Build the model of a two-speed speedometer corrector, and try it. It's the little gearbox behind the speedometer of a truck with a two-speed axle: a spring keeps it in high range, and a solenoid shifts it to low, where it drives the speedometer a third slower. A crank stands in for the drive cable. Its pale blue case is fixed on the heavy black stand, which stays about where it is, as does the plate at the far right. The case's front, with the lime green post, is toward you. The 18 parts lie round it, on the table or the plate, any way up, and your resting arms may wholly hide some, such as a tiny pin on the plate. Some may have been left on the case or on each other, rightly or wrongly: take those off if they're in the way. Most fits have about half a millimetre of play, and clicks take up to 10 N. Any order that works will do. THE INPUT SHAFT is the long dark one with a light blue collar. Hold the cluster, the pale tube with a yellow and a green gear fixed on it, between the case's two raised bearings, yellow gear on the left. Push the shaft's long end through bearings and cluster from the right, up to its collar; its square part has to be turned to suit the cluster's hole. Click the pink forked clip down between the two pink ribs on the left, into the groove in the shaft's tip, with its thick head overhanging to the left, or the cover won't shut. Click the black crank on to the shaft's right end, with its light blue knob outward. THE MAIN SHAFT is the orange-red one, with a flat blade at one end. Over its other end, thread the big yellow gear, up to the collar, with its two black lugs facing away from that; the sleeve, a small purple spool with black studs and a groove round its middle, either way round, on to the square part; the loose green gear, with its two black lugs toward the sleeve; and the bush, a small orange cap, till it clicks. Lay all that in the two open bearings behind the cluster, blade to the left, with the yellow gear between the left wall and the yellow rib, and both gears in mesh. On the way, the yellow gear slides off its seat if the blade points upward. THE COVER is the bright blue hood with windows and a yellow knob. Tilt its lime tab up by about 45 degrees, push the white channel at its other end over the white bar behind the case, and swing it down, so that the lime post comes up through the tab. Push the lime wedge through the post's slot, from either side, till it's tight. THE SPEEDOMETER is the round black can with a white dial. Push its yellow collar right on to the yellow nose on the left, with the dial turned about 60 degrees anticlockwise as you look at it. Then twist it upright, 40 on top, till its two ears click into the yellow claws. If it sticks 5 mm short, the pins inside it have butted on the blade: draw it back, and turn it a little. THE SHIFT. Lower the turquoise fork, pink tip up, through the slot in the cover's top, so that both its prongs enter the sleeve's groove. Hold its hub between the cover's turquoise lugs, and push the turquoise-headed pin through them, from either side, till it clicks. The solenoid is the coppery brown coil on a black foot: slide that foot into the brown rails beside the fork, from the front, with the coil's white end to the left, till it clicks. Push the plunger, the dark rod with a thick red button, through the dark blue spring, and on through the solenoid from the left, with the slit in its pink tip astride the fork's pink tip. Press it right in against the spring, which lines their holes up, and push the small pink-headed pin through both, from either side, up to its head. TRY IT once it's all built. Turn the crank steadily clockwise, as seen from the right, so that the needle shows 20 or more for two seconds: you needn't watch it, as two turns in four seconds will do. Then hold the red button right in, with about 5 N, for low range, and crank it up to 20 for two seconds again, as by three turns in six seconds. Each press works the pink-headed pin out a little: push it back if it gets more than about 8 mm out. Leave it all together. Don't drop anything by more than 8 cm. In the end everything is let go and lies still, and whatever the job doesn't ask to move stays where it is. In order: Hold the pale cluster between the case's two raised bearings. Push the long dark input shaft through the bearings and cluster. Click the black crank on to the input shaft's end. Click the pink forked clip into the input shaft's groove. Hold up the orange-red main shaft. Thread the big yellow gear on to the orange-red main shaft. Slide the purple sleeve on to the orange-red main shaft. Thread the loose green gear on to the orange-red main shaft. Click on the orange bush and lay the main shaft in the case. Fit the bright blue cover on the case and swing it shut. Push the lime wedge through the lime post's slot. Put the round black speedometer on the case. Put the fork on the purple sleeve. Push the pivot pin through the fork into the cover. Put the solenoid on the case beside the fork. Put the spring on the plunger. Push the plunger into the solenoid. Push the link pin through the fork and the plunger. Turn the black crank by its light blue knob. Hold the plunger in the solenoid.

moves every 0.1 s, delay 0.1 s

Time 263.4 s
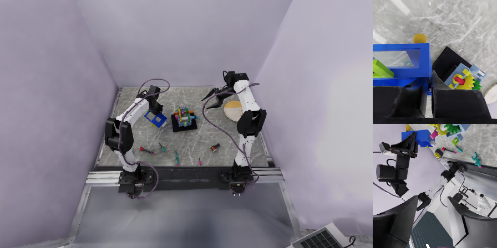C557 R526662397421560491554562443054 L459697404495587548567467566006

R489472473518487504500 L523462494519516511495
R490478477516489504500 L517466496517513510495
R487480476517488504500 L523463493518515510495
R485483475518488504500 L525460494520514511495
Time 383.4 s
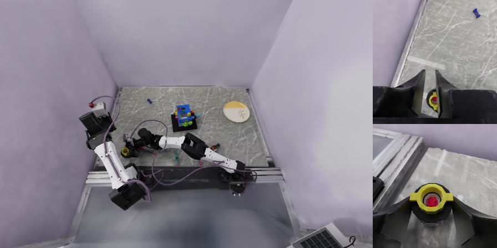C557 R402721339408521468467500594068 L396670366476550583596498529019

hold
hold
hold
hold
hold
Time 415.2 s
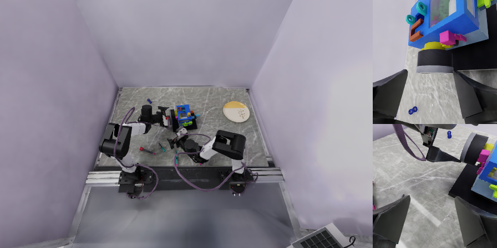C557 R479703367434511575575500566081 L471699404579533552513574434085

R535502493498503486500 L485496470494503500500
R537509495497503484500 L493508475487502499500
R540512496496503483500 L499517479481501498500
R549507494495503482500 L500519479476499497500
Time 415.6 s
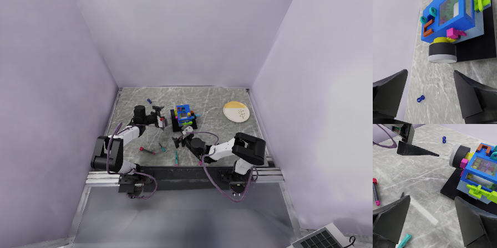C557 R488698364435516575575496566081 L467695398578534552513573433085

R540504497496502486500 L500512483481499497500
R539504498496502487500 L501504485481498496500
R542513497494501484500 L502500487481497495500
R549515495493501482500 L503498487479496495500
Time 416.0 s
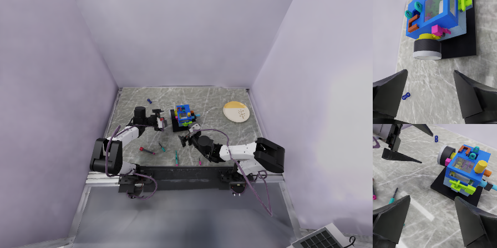C557 R500690364439519577577493564081 L466698392578541548516560422085

R539513496494501485500 L502497491483497496500
R538512496494500486500 L502498490482496496460
R539518496492500484500 L502499489481495497460
R547514497492500483500 L502499487479494496460
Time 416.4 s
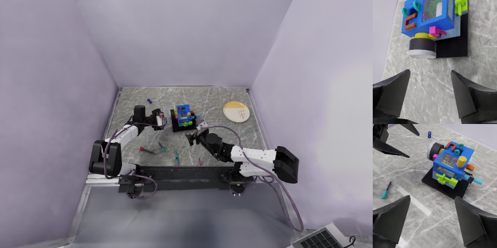C557 R509686364440523577577491563081 L466697390577545545520551416047

R537511497494500486500 L503498489483495497485
R535509496493499487500 L504498489483495497489
R535509497492498487500 L504499487481494498500
R542503499491499488500 L505498486479493498500
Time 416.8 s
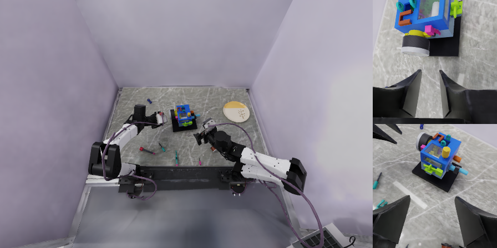C557 R521685365443530576577489562081 L466697387576549542524539411033

R533498498494499491500 L504497489483494498500
R530498497493497492500 L504498488483494498500
R530503497491495491500 L503500487482493498500
R539501499490496491500 L505498486480492498500
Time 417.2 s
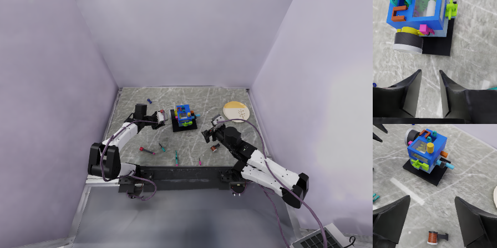C557 R534680367447534578580488559081 L467697383574555539530525408033

R529502498492497492500 L505497489484493498500
R525498495493494495500 L505496489484493499500
R524500496491492495500 L505498487483492499500
R534496500491494496500 L505497486481491500500
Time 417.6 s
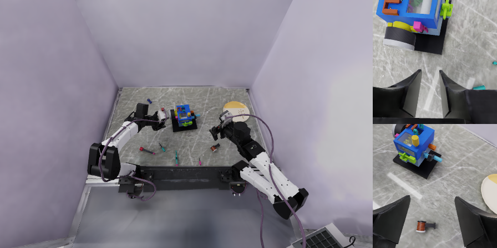C557 R544677369449537577580488559081 L468697381572559536535515407033

R526498500492495497500 L505497489484493499500
R518500500491492499500 L505498488483492500500
R518504502490491501500 L505500486481491500500
R523501506490493502500 L507500485481490501500
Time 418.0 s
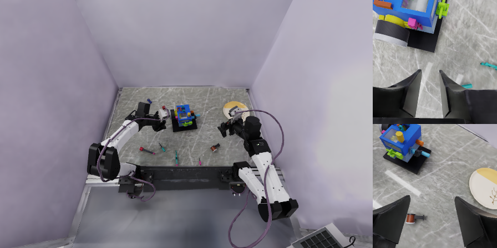C557 R555674372451541577581490557081 L469696377570564533540504409033

R523502513491495504500 L508501482478488501500
R512504514493493506500 L508503480475486503500
R502505509495493506500 L509504478472484504500
R498504504496494504500 L510506477471482505500
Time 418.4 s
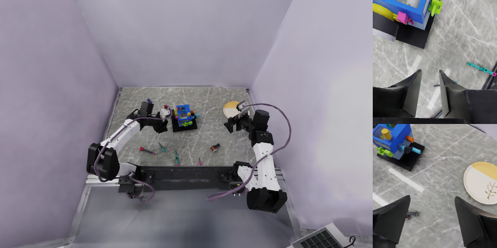C557 R563675378450545574582498557081 L472695372566570529549490413033

R496500500499495502500 L510510476470480506500
R495497499500495501500 L509513474470479507500
R496498499500497501500 L509512475471478509500
R497498500 L510511476473478509500
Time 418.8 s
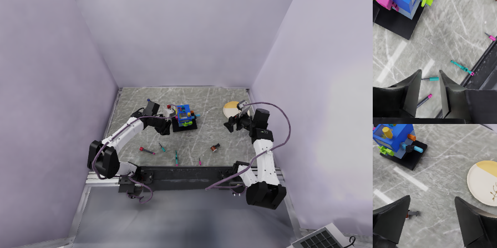C557 R563675378448545573581499559081 L475697365558579521562474426033

L510511477474477511500
L510512476475476511500
L509513477476475513500
R500503499 L509514477477475514500
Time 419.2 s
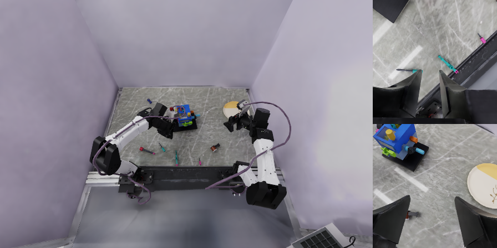C557 R562674378447544572580499560081 L479699358548587514576467444033

R500503499 L509515478479474515500
R500502499 L509516478480473516500
R501502499 L508517478482473517500
R501502499 L508517479484472518500
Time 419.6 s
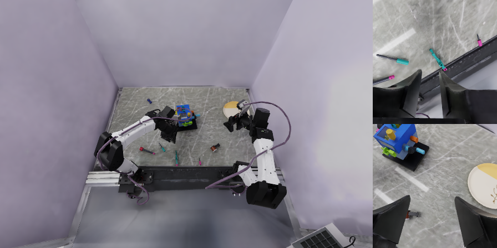C557 R562674378446544572580499560081 L483703352535594507589470465033

L506518481487472519500
L505519482488472520500
L503520483491472520500
L502519486492474519500
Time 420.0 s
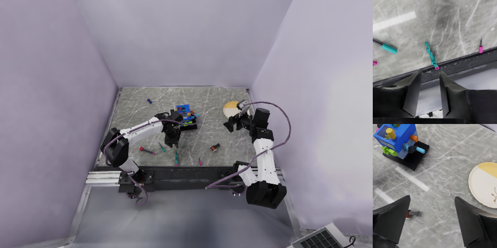C557 R562674378447545572580500560081 L486708346520598502597481487033

L500517488494477517500
L499515492496482513500
L498513495497487510500
L498512496498490508500
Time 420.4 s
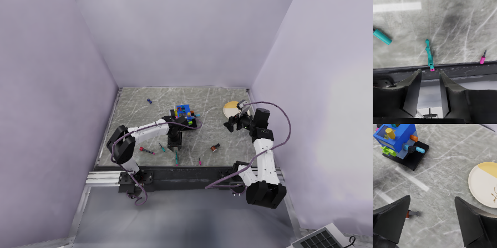C557 R562674378447545572580500560081 L487712343510600501599490503033

L496514495497492508500
L496516494497493508500
L495518493497494508500
L495517494497495508500
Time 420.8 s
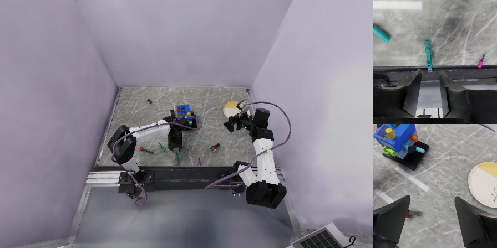C557 R562674378447545572580500560081 L488713343508600502599492508033

L494516494497496507500
L493514495497497507500
L493513495497497507500
L493513495497498507500
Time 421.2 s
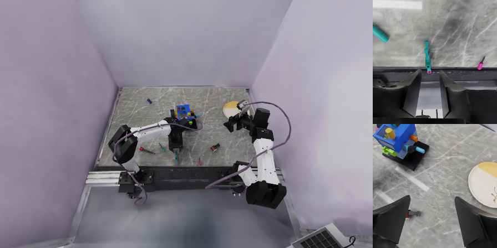C557 R562674378447545572580500560081 L488714343507600502599493509033

L493512495497498507500
L493511495497498506500
L494507496498498504500
L496502497
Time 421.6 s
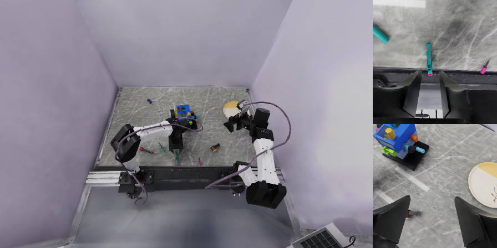C557 R562674378447545572580500560081 L487717342503600500599497511033

L498500499
hold
hold
hold
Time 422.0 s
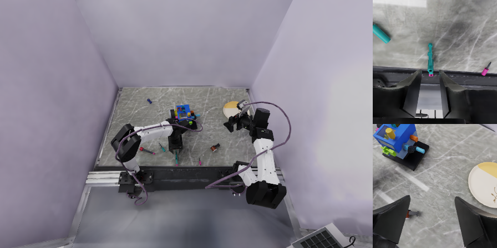C557 R562674378447545572580500560081 L487717342502600500599498512033

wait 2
L499508496
L500515494
L500519492
L504514497
L508512501502500497500
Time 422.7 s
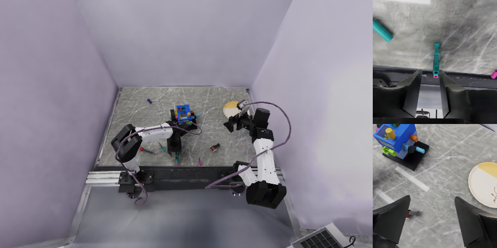C557 R562674378447545572580500560081 L485721338499600498599501511033

L509512503502499497500
L508513502501500497500
L507513501
L507510502
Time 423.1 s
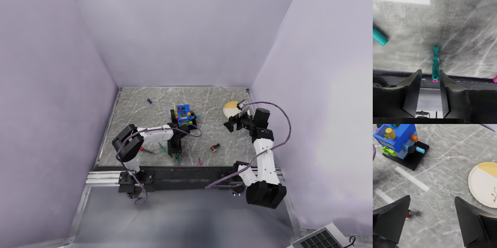C557 R562674378447545572580500560081 L485724338499600498599501511033

L508509502501500497500
L508510501501500497500
L507509501
L506507501
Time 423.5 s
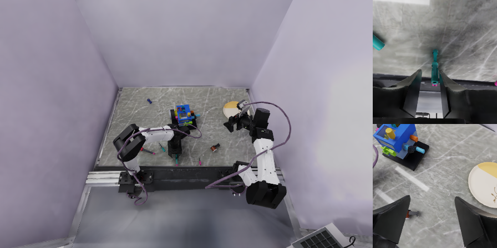C557 R562674378447545572580500560081 L485727337499600498599501511033

L506503502
L507502503
L506502502
L505502501
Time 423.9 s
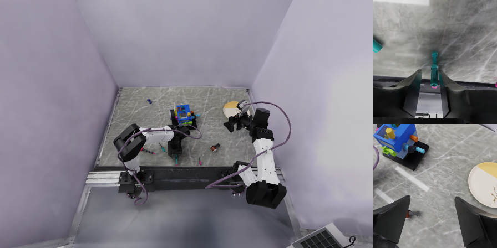C557 R562674378447545572580500560081 L486727338500600499599500511033

L504501500
L502500499
hold
hold
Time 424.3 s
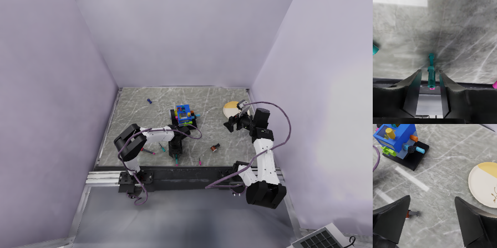C557 R562674378447545572580500560081 L487728338502600500599499511033

hold
L500500500500500500467
L500500500500500500467
L500500500500500500479
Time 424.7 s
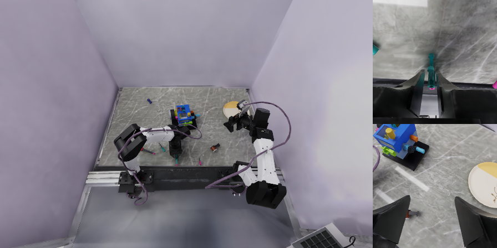C557 R562674378447545572580500560081 L487728338502600500599498511006

L499500500500500500494
L499500500500500500494
L499500500500500500494
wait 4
R496501498503495495500 L500488500
R492501495507490491500 L500476500
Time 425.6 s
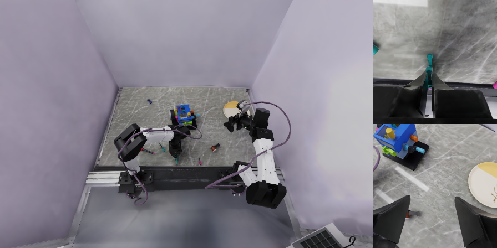C557 R562674378447545572580498560081 L486728338501600499599499511007

R489502493510486488500 L502462504501499498494
R487503490511485487500 L506448510501497496494
R487503489510486488500 L510443514503497493494
R487503489510487488465 L512443519502496492494
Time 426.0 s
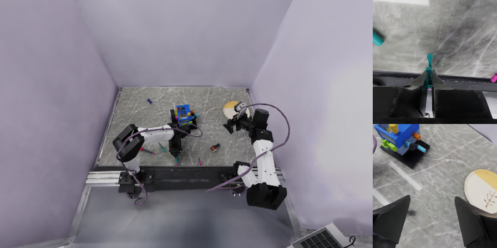C557 R560675376443543570571482568078 L488718340504600500599496512007

R487504489509487489465 L510448520501496493494
R487505488509487489473 L510450521501496493494
R487506487509487489500 L513453524501496492494
R486506486509487489500 L514456526501497492494
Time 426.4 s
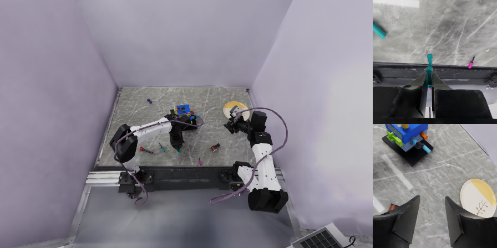C557 R557675373440542568561470573046 L492707346510599503598489517007

R486506486509488490500 L514461526500497493494
R484507485510487489500 L516465529500498493494
R483508484512486488500 L516468529500498493494
R481508482514485486500 L516471527501499492494
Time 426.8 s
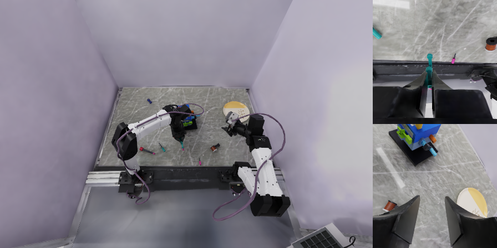C557 R552676368434540563547457577046 L496697355517598504596483522007

R481508482515485486500 L514472525502499492494
R481507483517486485500 L511476520502499493494
R482507484517487486500 L510478517501499493494
R482507485518488486500 L509481514501500494494
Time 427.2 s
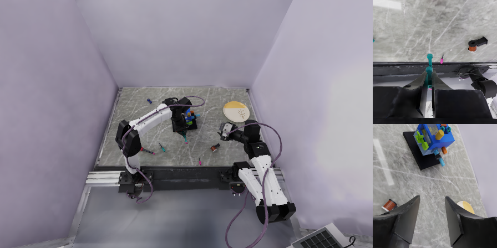C557 R545678361427538556527440575046 L500691362523597507594476525007

R483506487519489487500 L508483513502500494494
R483504488521489488500 L506486509502500495494
R483502490522490489500 L504488507502500496494
R482501492523490490500 L504489506502500497494
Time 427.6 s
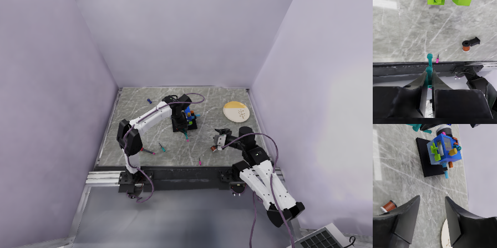C557 R538681353421537549507426567046 L501690363525597506593474526007

R481500493523491491500 L504489506502500497494
R481499494524491492500 L503489506502501497494
R480498496525492493500 L503489507502500497494
R480496498525492494500 L503490506502500497494
